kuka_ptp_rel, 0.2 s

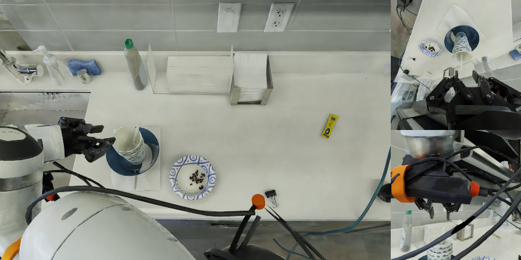R joints 13 13 43 -104 -52 98 116, 491 358 250, 48 -47 -74, 69 72 -1, 45. Camera 204 112 852, 45 1 -89, 2 -100 -1

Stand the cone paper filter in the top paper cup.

PTP_REL {A1 -0.04, A2 -0.08, A3 -0.01, A4 -0.13, A5 0.04, A6 0.10, A7 0.01}
GRIP(45.1)
